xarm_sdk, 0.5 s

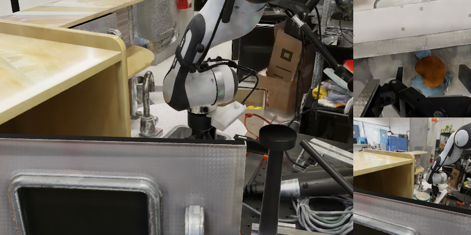R 547 -338 -38, -2 0 -100, 5 100 0, 78. Camera 90 635 626, 43 -79 -44, -88 -48 0
arm.set_servo_cartesian([547.0, -338.4, -37.8, -179.9, -1.1, 177.3])
arm.set_gripper_position(754)

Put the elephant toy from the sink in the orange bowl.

arm.set_servo_cartesian([550.8, -337.1, -49.3, -180.2, -0.5, 176.4])
arm.set_gripper_position(752)
